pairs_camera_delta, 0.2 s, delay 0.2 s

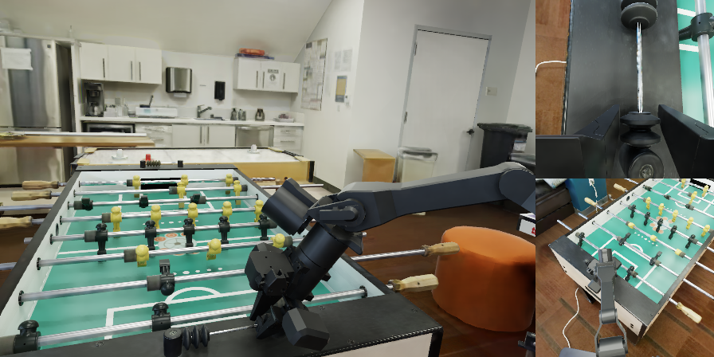R -12 227 570, -57 79 23, -32 -48 82, 30. Camera 489, 6 -97 -22

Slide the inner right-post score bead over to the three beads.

position x=-16 y=-1 z=-6 rotation rx=-0.9 ry=-1.0 rz=+2.0 grip=-3
